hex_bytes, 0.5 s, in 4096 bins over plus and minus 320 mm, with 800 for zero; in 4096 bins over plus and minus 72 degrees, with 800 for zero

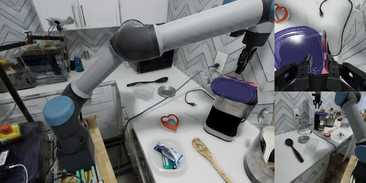R 459 271 550, 0 100 1, 75 0 66, 32. Camera 603, -1 58 81, 100 1 0

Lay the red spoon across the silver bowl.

7E18578AA800800800A0F
